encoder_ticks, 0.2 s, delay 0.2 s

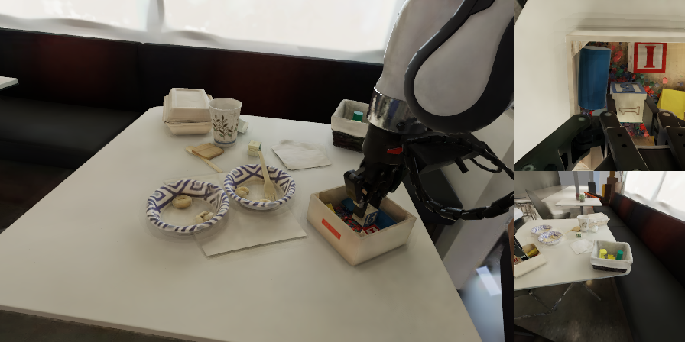R joints -4 10 -7 -160 7 172 11, 363 -82 53, 1 0 -100, 49 87 0, 30. Camera 312 409 397, 43 -73 -53, -84 -54 6
2008,2167,1964,226,2128,3999,2177,30

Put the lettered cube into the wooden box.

2039,2128,1922,237,2084,3934,2200,45
